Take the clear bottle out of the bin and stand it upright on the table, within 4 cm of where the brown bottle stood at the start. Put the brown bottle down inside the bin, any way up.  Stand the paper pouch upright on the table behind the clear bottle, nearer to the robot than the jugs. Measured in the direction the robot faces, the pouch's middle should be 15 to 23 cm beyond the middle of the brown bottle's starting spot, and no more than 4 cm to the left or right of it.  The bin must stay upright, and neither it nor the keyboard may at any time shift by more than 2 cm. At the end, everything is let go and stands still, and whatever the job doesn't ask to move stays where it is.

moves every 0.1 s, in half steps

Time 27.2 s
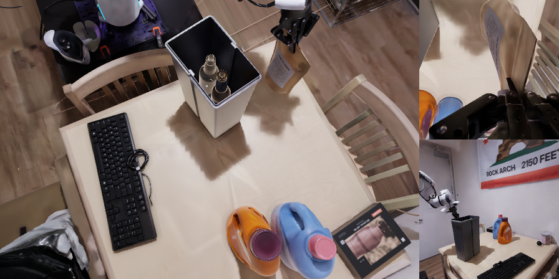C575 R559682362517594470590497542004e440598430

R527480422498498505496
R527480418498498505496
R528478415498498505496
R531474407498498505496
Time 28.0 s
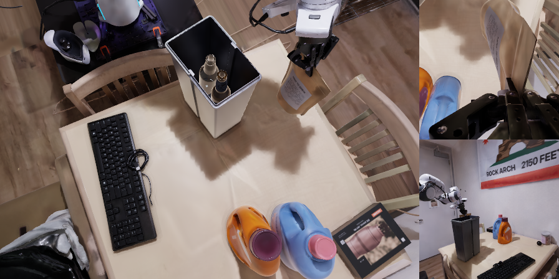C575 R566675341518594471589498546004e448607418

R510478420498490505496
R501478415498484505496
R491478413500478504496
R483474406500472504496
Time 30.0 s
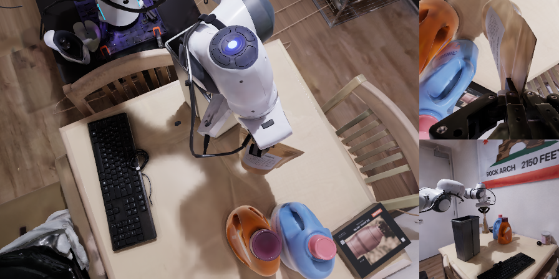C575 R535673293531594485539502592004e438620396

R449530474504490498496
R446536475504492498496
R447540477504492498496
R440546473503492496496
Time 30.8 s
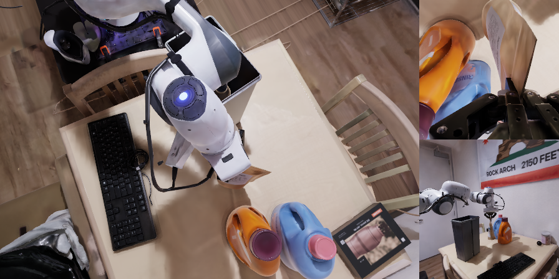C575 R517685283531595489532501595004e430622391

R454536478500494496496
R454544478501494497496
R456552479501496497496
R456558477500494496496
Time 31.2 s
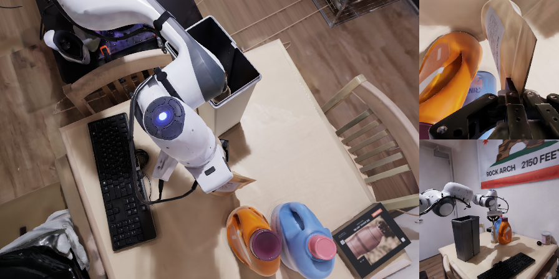C575 R509692279531595490529501596004e427624389

R467546483
R476546487
R487544495
R493542499
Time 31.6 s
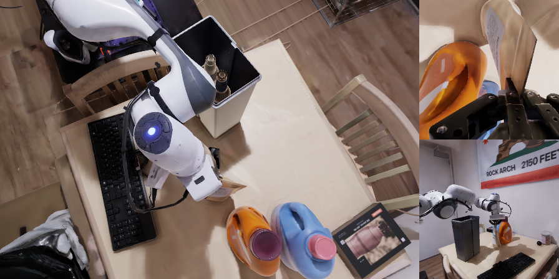C575 R505700276532594490528501596004e425626387

R496538500
R494530501
R493524499
R493520499
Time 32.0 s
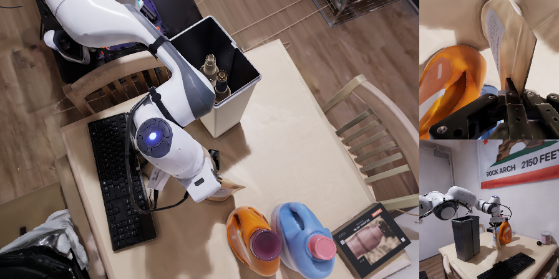C575 R505705276532594491527500596004e425628386

R494518501
R494518501
R494520501
R494518501
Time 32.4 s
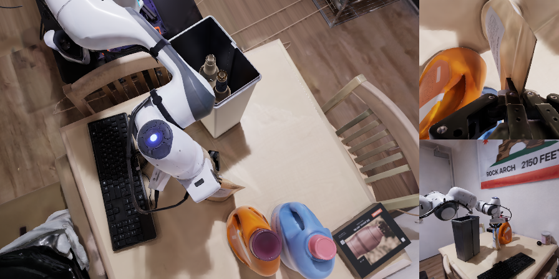C575 R505708276533594491527500596004e424628386

R494514501
R495512503
R495512504
R495512504
R495512504
R495512504
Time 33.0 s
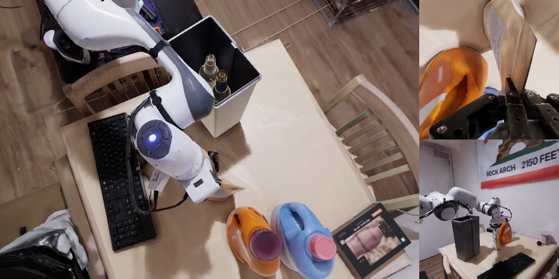C575 R505708276533594490528501596004e424628385

R496512506
R497510508
R498510510
R501510511
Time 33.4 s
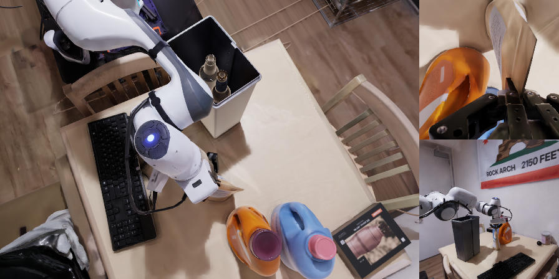C575 R505708275533594489528501596004e424628385

R501510511
R501510511504500503533
R501510511504500503533
R500508509504500503531
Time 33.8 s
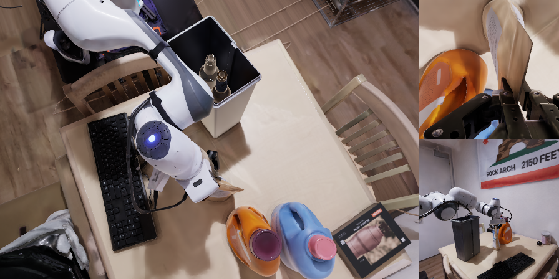C575 R505709276533594490528500596014e424628385

R499498503503500501522
R497490495500500500513
R497488493
R497488493
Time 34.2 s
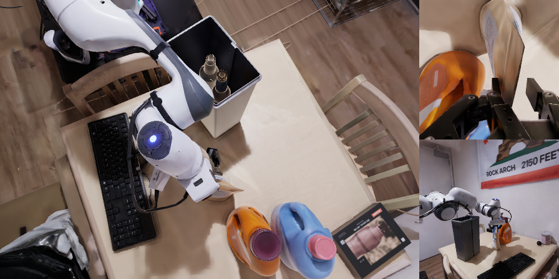C575 R505710277533594491527500596036e424628385

R497490495
R498492496
hold
hold
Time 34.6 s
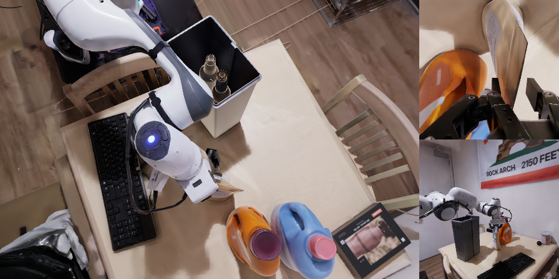C575 R504709276533594491528500596036e424628385

hold
hold
R496480502
R492456502
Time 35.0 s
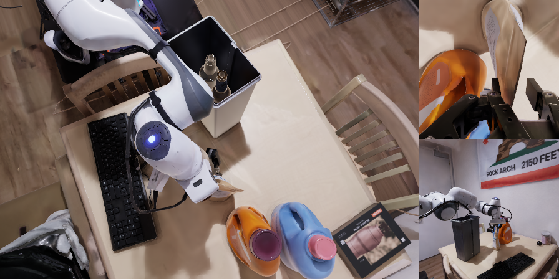C575 R505708276533594491527500596036e424628386

R485414514
R477382527
R471360550501498502500
R465354570
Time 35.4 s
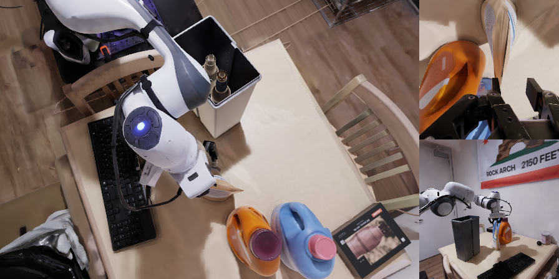C575 R503695278533594491527500596036e423623389

R465360588504494503500
R462370601504494503500
R465386615504490505500
R466400628503488507500
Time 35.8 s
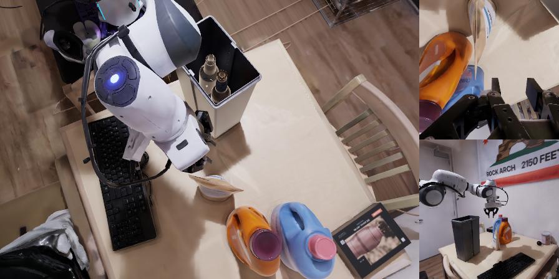C575 R500671288534594493524498597036e420610399

R473428627504488509500
R478452620504488509500
R481470612504488509500
R483488584503492507500
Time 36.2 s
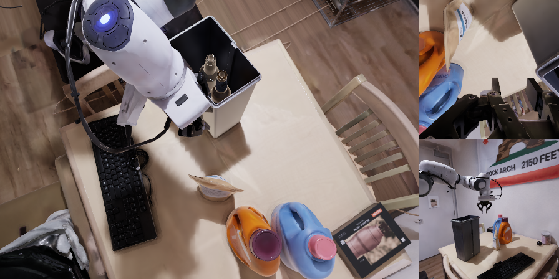C575 R499658307531595498517496598036e419600413

R485496583503492507500
R487500588503490507500
R491500600503488507500
R489502583501490506500
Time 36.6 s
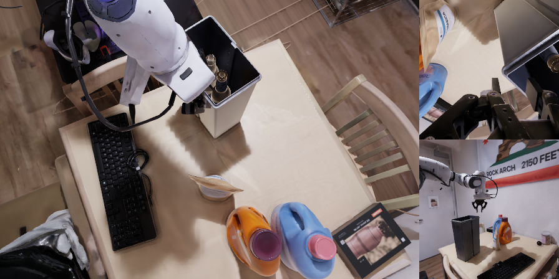C575 R499655317530595502512494599036e419596420

R489502588502490508500
R489504592502488508500
R491504600504488509500
R488506581502490508500
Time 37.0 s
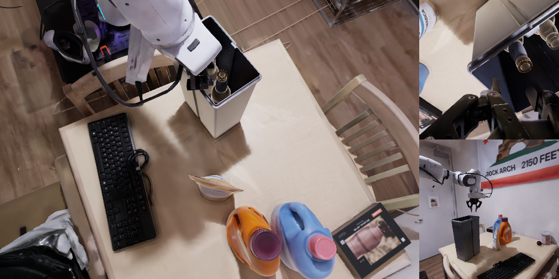C575 R500652331528596507504492600036e421593430

R489510583502490508506
R491514587502490508506
R493516595502490508500
R493516577500492509500
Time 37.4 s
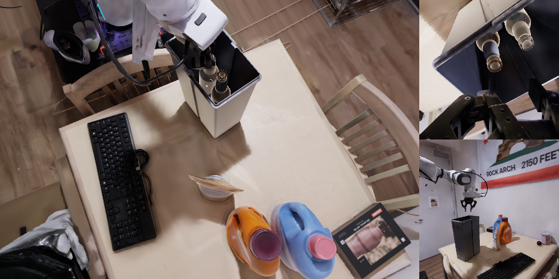C575 R501651342526596511499489599043e422591438

R494532570500494509500
R495544563499494507500
R494552556501494506500
R494552547501496506500
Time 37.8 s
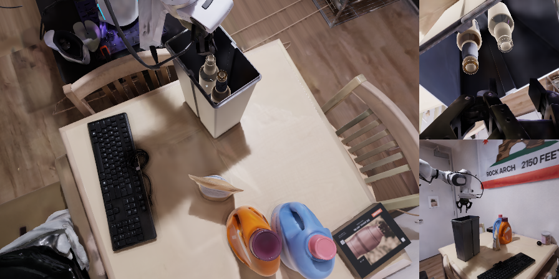C575 R502653352523596513494488599043e423590446

R493546537498498505500
R493544521497500504505
R494544510495500504505
R494544501495502503500
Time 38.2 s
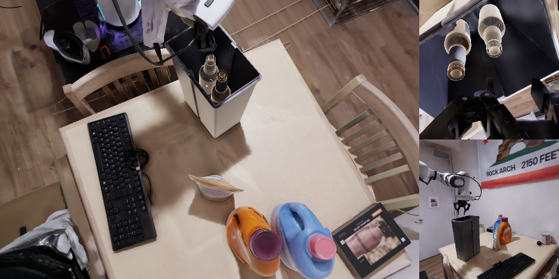C575 R501657357522596515492486599048e424590449

R496542497495502503500
R498542496495502503500
R498542496495502503500
R497536495494502501500
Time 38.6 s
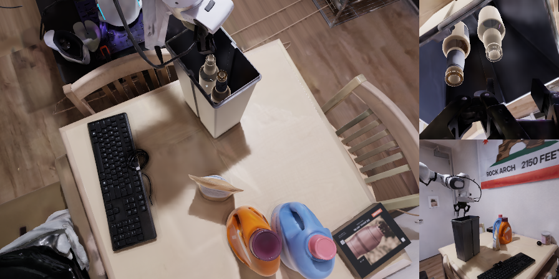C575 R501660358521596516492486599048e424590449

R499530494494502501500
R499526494494502501500
R497522495495504503500
R497520495495504503500
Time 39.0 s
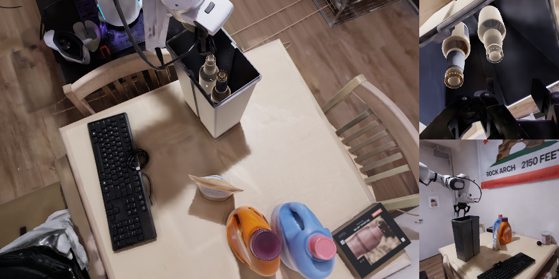C575 R501661358521596516492486599048e424590449

R497520495495504503500
R498518496495502503500
R498512496
R496506497
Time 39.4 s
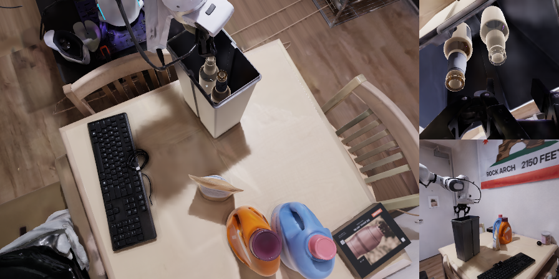C575 R502664358521597514493488599048e424590450

R494502496
R496500495
R496498497
hold
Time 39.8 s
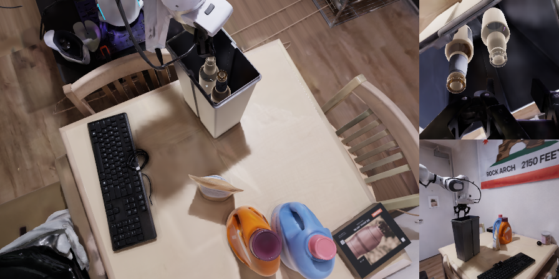C575 R501664357521597513493488599048e424590451

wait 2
R499514494499506503500
R499528489499512503500
R500554487499516503500
R499576489499516503500
R500588496501512502500
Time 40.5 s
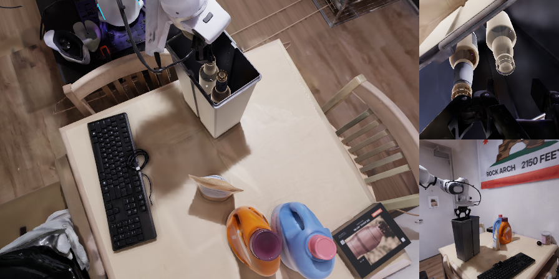C575 R501671356521597510500490599048e424590451

R501592502503506501500
R503580505
R505566506
R507542505
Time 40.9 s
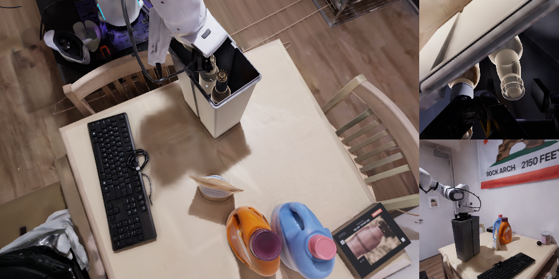C575 R500682356520597510502489599048e424590449

R508522503
R510510502500500500460
R510504502500500500460
R510504502500500500460
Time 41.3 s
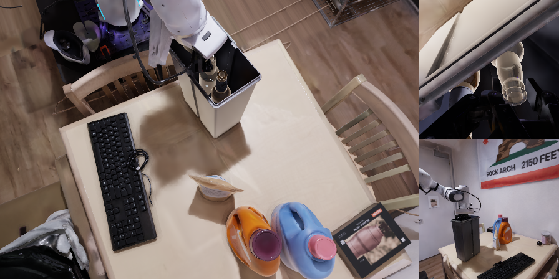C575 R500683356520597510502490599031e424590449

R508504503500500500465
R507504501503500501472
R504504500503500501472
R503504501503500501472
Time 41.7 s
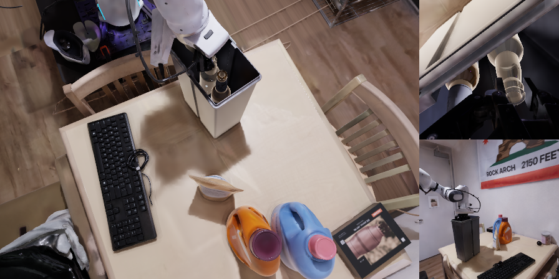C575 R501683356520598509502490599027e424590449

R502504499
R502504499
R500504500
R500504500
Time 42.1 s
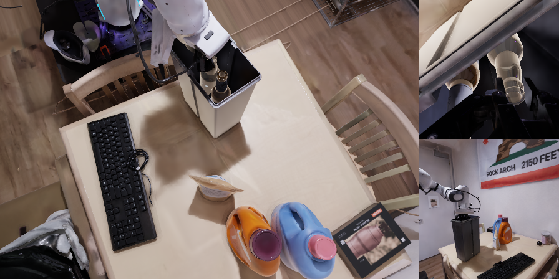C575 R501683356520598509502490599027e424590449

R498482501501500497490
R497460504498500496490
R494420505494500496490
R490378507490500494490
R487340511488500493490
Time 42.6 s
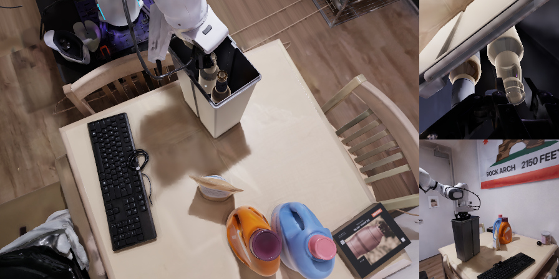C575 R500677355520598507503492600027e424590451

R488318517486498489490
R493360521491498491490
R493364523494496492490
R493362523494496492490
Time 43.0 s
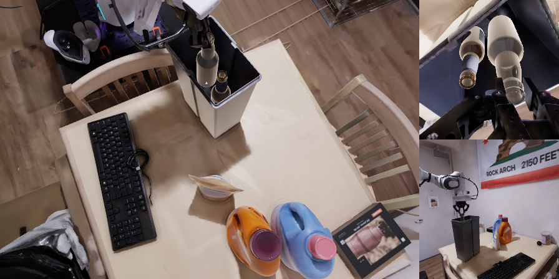C575 R499659356522598501504499600027e424590460

R496346520498496492490
R497330517498496492490
R501324515501496493490
R503324514502496495490
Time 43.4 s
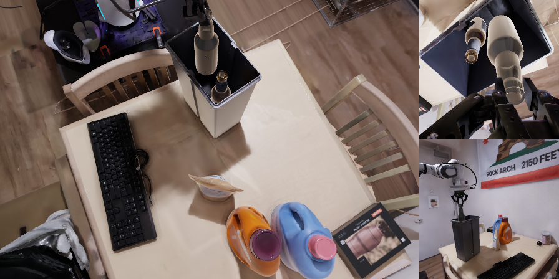C575 R498635357525597498503501600027e423590461

R502332508
R500342500
R497370495
R498394492504496498490
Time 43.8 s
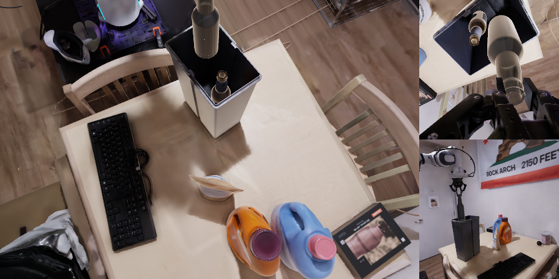C575 R497615357525597497503502600027e422589456

R499430494504494498490
R502456499504494500490
R501472506
R501478511
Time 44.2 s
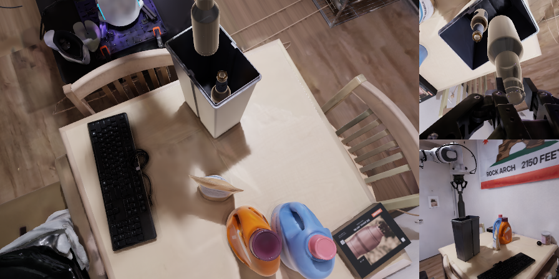C575 R497610355526597499502501600027e422589451

R502478513
R500478513
R499480512
R501488506
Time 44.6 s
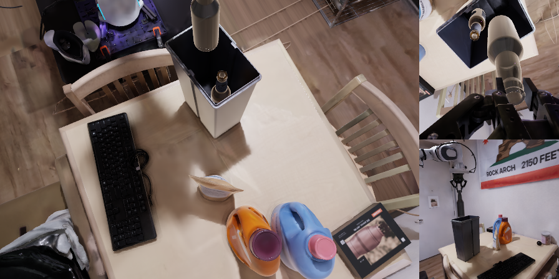C575 R497608357526597499501500600027e422589450

R501496502
hold
R499504498
hold
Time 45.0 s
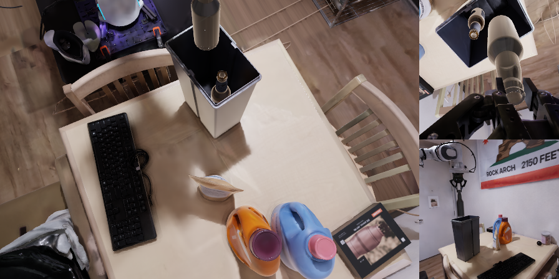C575 R498608357526597500500500600027e422589449

hold
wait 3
R489494481497498499490
R478488464495494498490
R467486441494486496490
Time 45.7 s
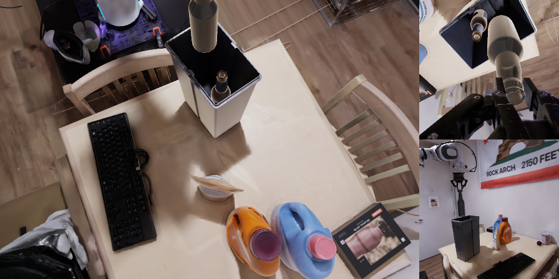C575 R497607355526597499501501600027e422589449

R460486422492480497490
R460488417494480496490
R458492414494478496490
R460494413493476495490
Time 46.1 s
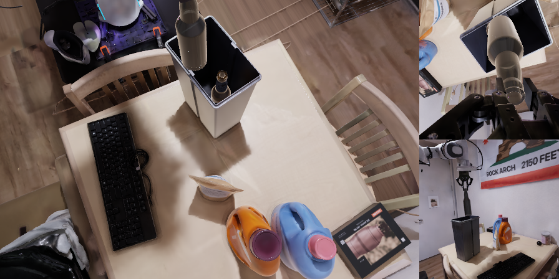C575 R489605343527596496493506600027e421590440

R459496411493474495490
R471498436494480496490
R472510438495480498490
R474522437495480498490
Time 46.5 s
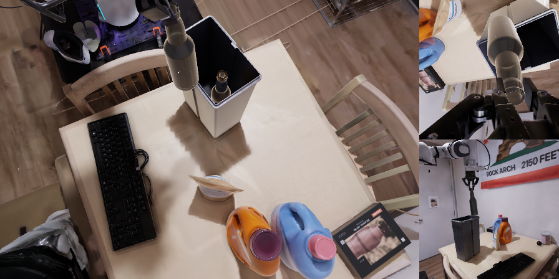C575 R484606333529596496486508599027e419592433

R471528432495480498490
R477552440495482498490
R487572451496486497490
R497588462497490499490
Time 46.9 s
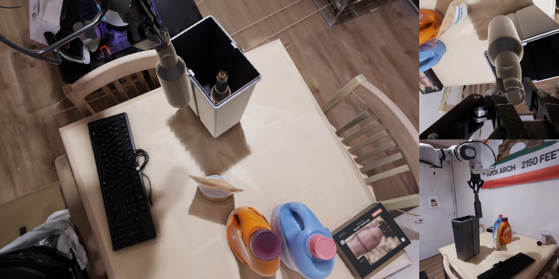C575 R479613324529596498479509597027e418593427

R502570477496492500490
R505574488496494500490
R504580494496496500490
R503592496
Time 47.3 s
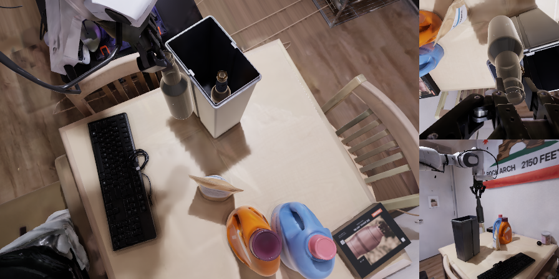C575 R480624321528596499477508597027e418593428

R499574503
R498576505497498499490
R498580505
R500592504497498499490
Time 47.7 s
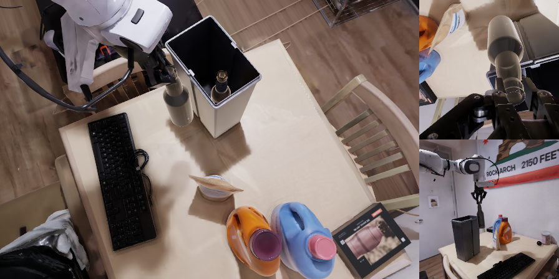C575 R480636320527596500477507597027e418593429

R501572506
R502576508
R501580506498498496490
R503590505
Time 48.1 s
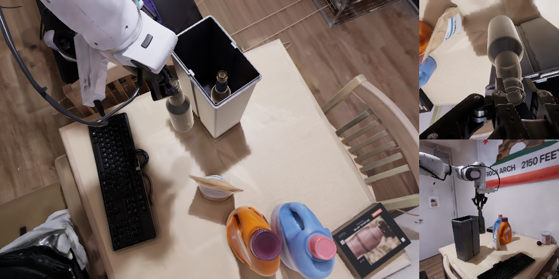C575 R480647319526597501477505597027e418593430

R502570508
R503574507498498496490
R505578506
R506592504498498496490
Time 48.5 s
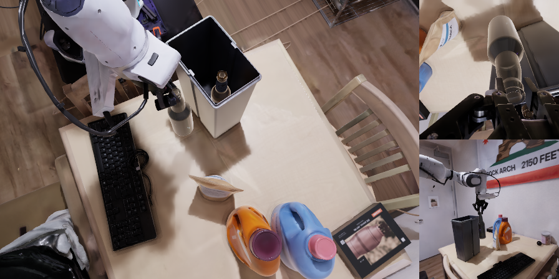C575 R480658319525597501477504597027e418593429

R506574504
R507578501
R506582499499498498490
R508594498
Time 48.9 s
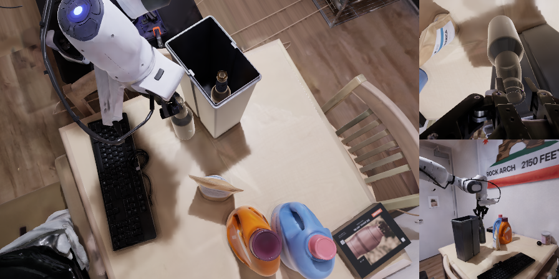C575 R480669319525597503477503597027e418593428

R506576499
R504580498499496498490
R501586497
R501596497498496501490
